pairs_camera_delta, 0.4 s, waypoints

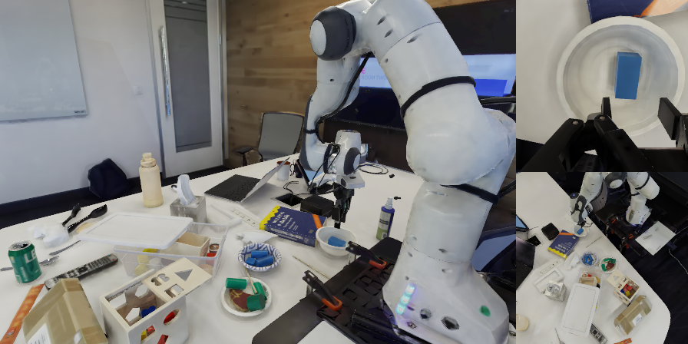R 305 189 1044, 0 94 34, 59 -27 76, 49. Camera 635, 3 -94 -33

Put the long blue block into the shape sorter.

position x=+0 y=+45 z=+24 rotation rx=-0.2 ry=+2.5 rz=+2.5
